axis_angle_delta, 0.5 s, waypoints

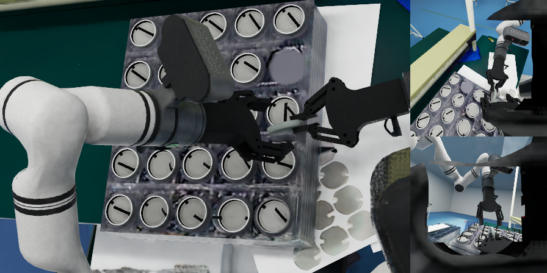R 308 151 136, 9 100 -1, 98 -9 20, 9. L 303 181 173, 8 -43 -90, -98 -18 -1, 61. Camera 3 16 902, 38 30 -87, -21 -89 -40

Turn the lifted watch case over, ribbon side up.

right position: -0.3 0.1 0.0; rotation: -0.08 -1.00 0.01 64.9; gripper: 0.0
left position: 0.2 -0.9 -2.1; rotation: -0.11 0.83 0.55 0.2; gripper: 6.2
